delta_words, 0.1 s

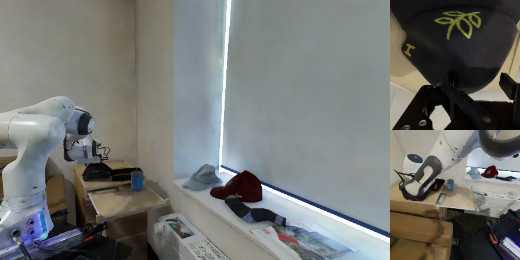R -721 450 1607, -17 77 62, -96 1 -28, 69. Camera 516, 0 11 99, 100 -2 0

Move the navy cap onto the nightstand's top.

R right 16 up 60 near 51 tipnear 2 open 17
